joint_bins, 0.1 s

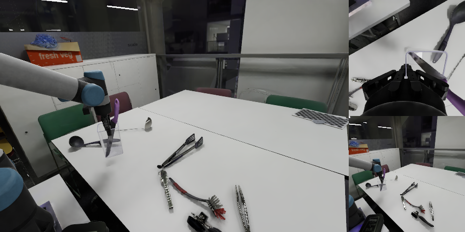R joints -176 -93 125 -122 -90 210, 401 165 190, 1 0 -100, 43 90 1, 4. Camera 107 -584 587, 65 63 -41, 68 -73 -6

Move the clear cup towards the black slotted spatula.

124 135 122 128 128 140 1
